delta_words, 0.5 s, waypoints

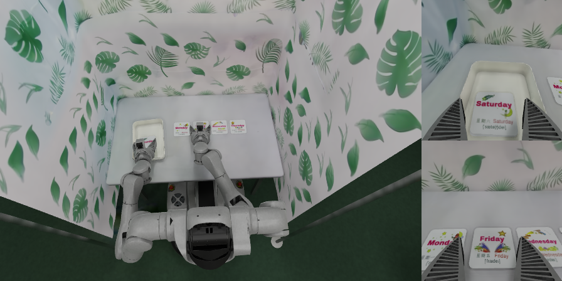R -56 1290 771, -5 60 80, 100 1 5, 102. L -368 1276 661, -19 59 78, 97 1 23, 107. Camera 1351, 0 88 47, 100 -1 0

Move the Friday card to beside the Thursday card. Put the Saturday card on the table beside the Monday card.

R right 2 down 43 away 27 tipnear 9 tipright 1 open 1 L left 4 down 53 away 21 tipnear 10 cw 3 tipright 2 open 2
